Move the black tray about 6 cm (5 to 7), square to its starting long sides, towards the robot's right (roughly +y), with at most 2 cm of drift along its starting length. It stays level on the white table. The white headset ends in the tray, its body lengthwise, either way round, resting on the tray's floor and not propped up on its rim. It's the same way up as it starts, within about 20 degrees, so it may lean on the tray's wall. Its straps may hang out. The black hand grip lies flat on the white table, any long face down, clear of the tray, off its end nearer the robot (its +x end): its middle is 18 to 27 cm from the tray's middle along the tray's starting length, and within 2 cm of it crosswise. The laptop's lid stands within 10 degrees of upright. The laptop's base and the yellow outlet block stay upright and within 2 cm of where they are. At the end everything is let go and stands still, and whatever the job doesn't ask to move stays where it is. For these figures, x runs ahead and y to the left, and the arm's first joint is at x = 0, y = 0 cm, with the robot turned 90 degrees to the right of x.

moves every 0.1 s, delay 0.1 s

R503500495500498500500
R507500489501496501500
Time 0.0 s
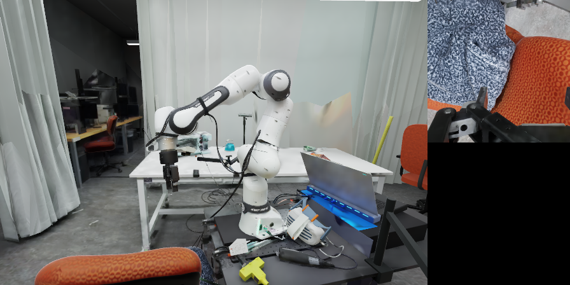C513 R456599447511596474544472415088e560489478

R517501473502489502500
R527500460503483503500
R538499445504477505500
R546498438505473506500
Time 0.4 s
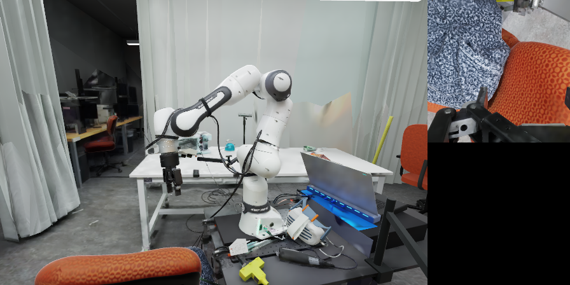C513 R461600439513597478553474420088e560490478

R552498437505471507500
R554498439505471508500
R557499445505470508500
R558500448505470508500
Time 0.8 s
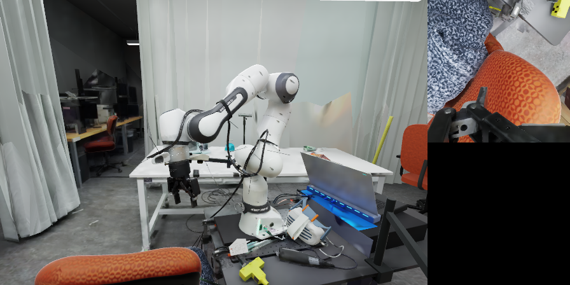C513 R476600418515598488576481438088e565491479

R560501453505470508500
R562501456504470508500
R565502460504470507500
R567502463504470507500
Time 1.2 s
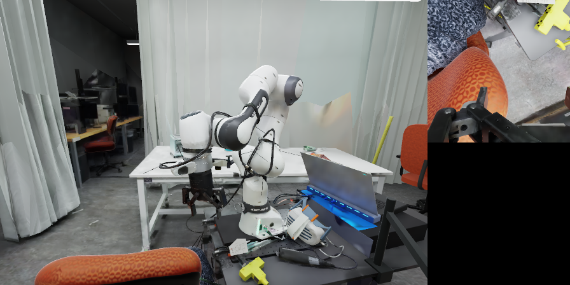C513 R498601401510599500594490468088e568492482

R569504470504470506500
R571505475504469506500
R573507485504469505500
R574507493504468505500
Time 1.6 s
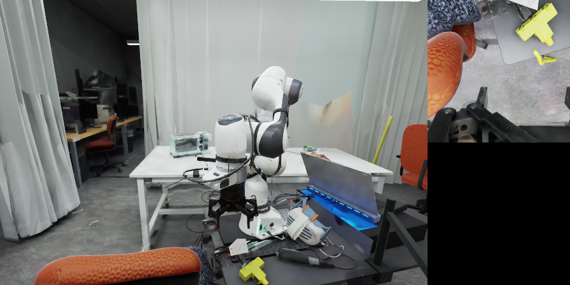C513 R517603392504600507600497496088e568493485

R573509502504468505500
R572509508505467505500
R570511515505467505500
R569512519505467505500
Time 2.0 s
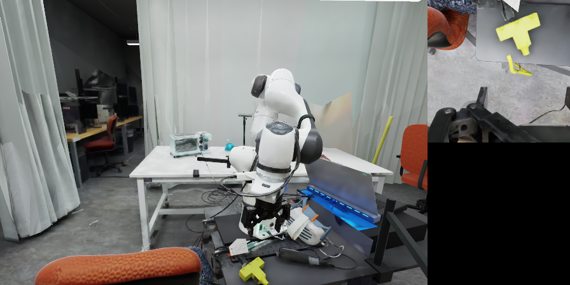C513 R540607390494599513595501530088e568494489

R566514526505467505500
R564515530506466505500
R561517536506466505500
R559518540506465505500
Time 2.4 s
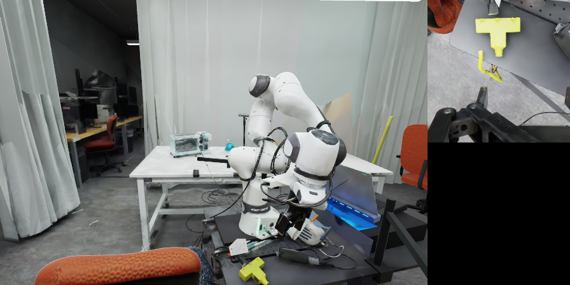C513 R561613397483597516579503561088e567495494

R555522543506467504500
R552525544506469504500
R544530541505475503500
R539534537504479502500
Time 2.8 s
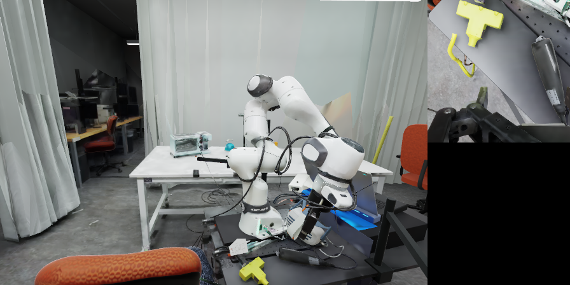C513 R580620412471595514550503586088e564495498

R531537530503485500500
R525538525503490499500
R519535519502496499500
R515531516
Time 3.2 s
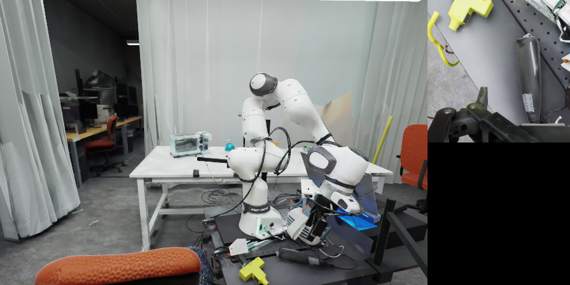C513 R587629419467594511537502593088e563494496

R512524511e508495479
R508517507e507497485
R505510503
R504506500
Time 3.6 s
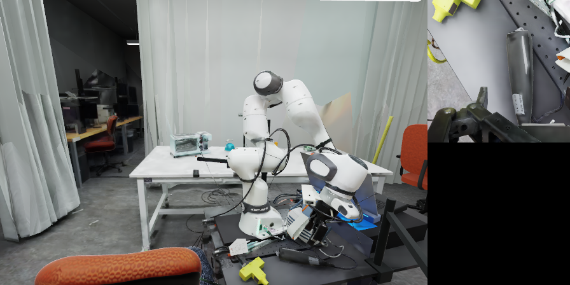C513 R589636423467593512536500593088e565493490

R503504499
R503503499
R503502499
R503502499
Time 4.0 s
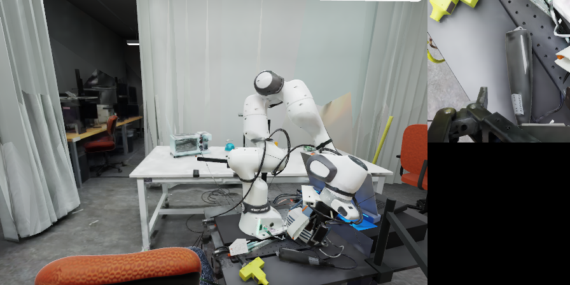C513 R590636423467593513536500593088e565493489

R502502499
hold
hold
hold
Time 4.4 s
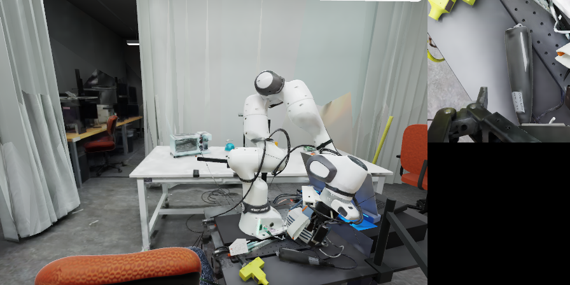C513 R590637423468594512537501593088e565493489

hold
R500503501500499500500
R500507501
R499517503500496500490
R499525504501495500490
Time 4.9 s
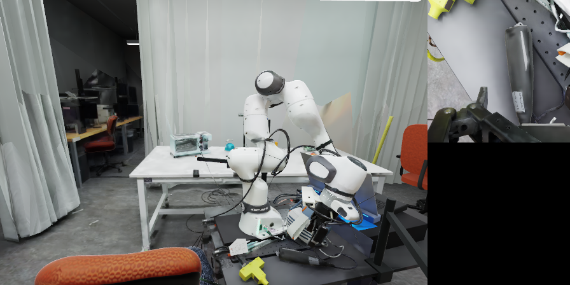C513 R590639423468594511537501593086e566492486

R497531505501494500485
R497535505502493500493
R497535506502494500492
R497531507503496499500
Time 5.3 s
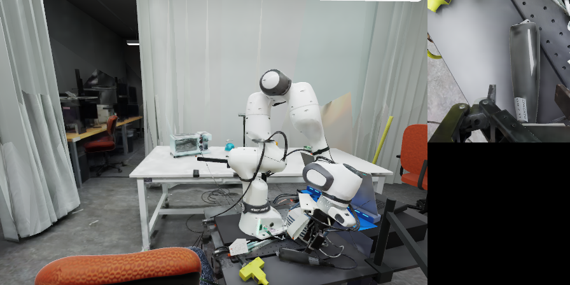C513 R588648424465594507531504595070e567491475

R502524508504498498500
R504522508504500496500
R504523508503501496500e536512500
R502526509504501497500e558517522
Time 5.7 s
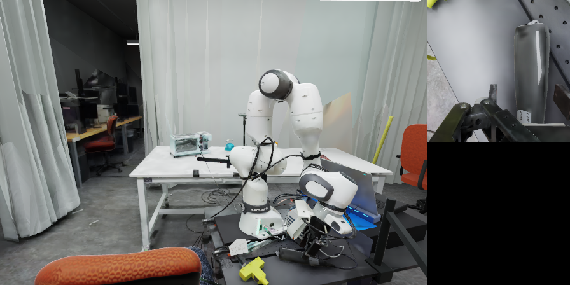C513 R586653424466594507529503596068e564491457

R498529510503500500500e581522541
R494529506501498503500e595523555
R490528501499497504500e603524564
R489525497498497505500e602523570
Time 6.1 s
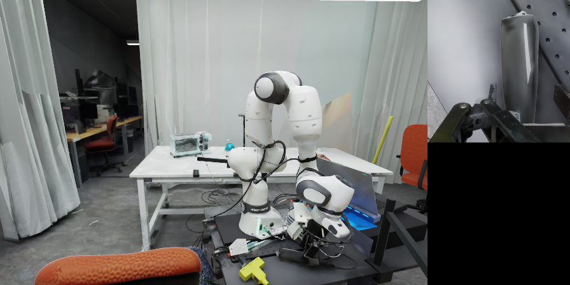C513 R588658428471595512532497595068e561492447

R488522494498497505500e600523574
R488518492497497504500e594521576
R490514491497498504500e588519578
R492510490497497503500e580517578
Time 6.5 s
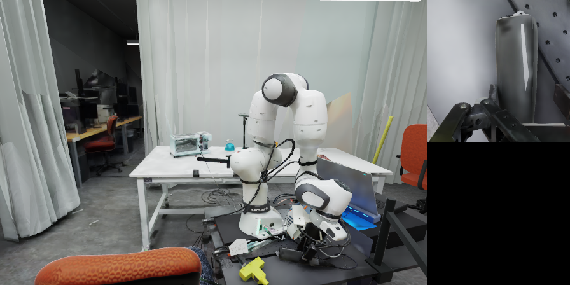C513 R587662430470594513532497595068e567494446

R493506488497497503500e572515577
R495503487497497502500e563514573
R496501486497496501500e554512568
R498500487497496501500e545511561
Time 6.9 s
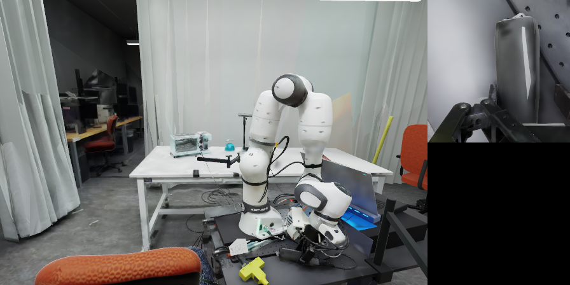C513 R586664430468594513532498595068e575495450

R498500491498496501500e538510552
R497500494499497501500e532510544
R497500494e528509540
R497499494e526508539
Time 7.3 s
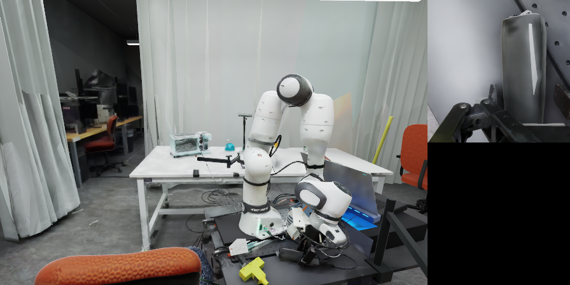C513 R586664428467594510531501595068e579496455

R498499495e526508539
R499499497e526508539
Re526508539
Re526508538
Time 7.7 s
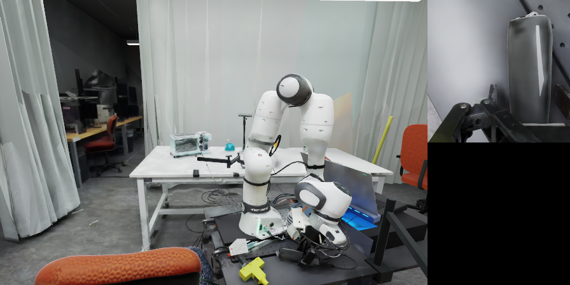C513 R585664427468594510530501595068e579496455

Re526508538
Re526508538
Re526508538
R501500501500499500460
R501500502501499500460
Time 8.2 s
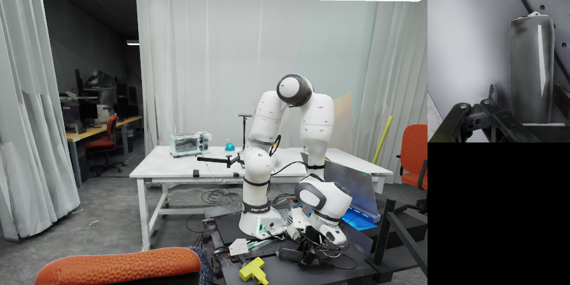C513 R585664427467594509530501595065e580496455

R500500502501499500460
R500500501500500500460
R500500501500501500460
R500500501500501500460
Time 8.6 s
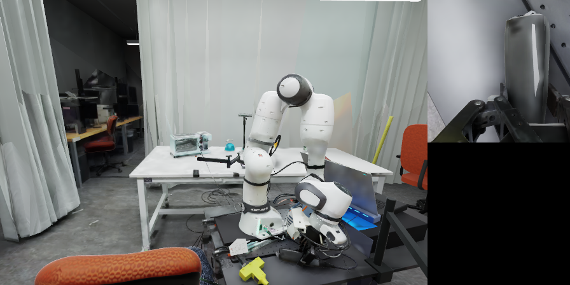C513 R585664427467594509529500596046e580496455

R500500501500501500460
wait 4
R500497500
R501494499
R504485497
R507476495
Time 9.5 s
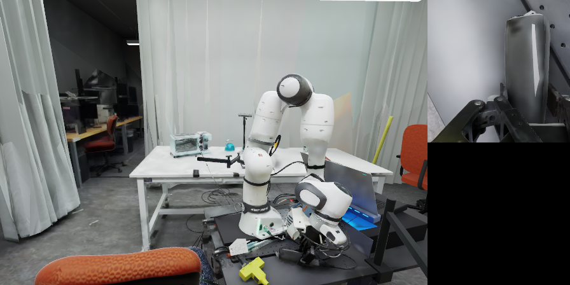C513 R585663427466594510529501596046e578495455

R511464492
R514455490
R514446487500502497490
R513442484500503496490
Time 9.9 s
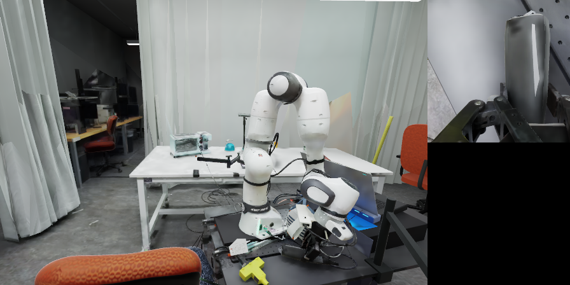C513 R587656424464593509529502596046e569492455

R509437478500505496490e420488516
R504435472500507496490e428492522
R499432465499508497490e437495526
R497429460498508498490
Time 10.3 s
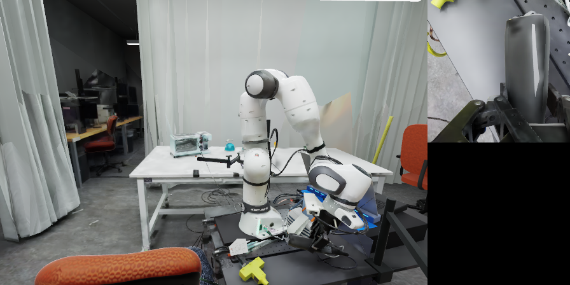C513 R591641419466593512534500594046e551489457

R497436464499507497490
R498444470499505498490
R497459479499503498490
R497471485500502499490
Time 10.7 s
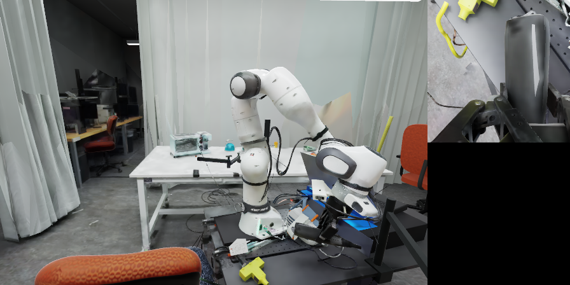C513 R592621408468594514542501591046e539488462

R496483491
R496490494
R496493495
R496494496
